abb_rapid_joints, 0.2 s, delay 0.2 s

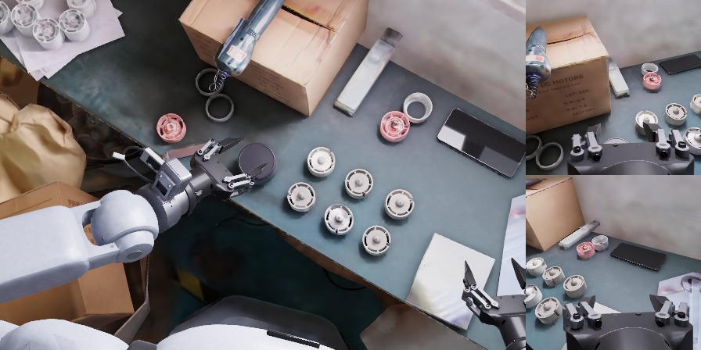R joints -2 -19 -88 133 63 12 11, 310 -310 179, 77 24 -59, 29 -96 -1, 79. L joints 54 -16 18 -130 -64 13 -21, 401 125 177, 66 -49 -57, -56 -83 6, 61. Camera 110 34 1329, 22 5 -97, 24 -97 0
T_ROB_R: MoveAbsJ [-2.4,-19.3,-88.0,133.3,63.4,12.0,10.7], vmax, fine, tool0;
T_ROB_R: g_MoveTo 78.9;
T_ROB_L: MoveAbsJ [54.4,-15.7,18.2,-129.9,-64.1,13.5,-21.2], vmax, fine, tool0;
T_ROB_L: g_MoveTo 61.4;

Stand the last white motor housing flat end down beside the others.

Stop;
